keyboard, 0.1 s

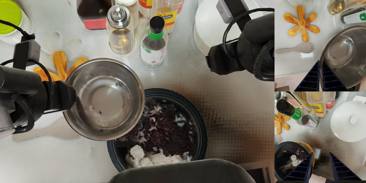R 169 708 205, -25 94 24, 91 15 37, 43. L -153 729 116, 22 96 18, 96 -25 15, 9. Camera 956, 0 98 19, 100 0 0

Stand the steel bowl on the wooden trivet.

R> d12 f8 w23 i2 e3 l1 L> a23 f7 w9 x9
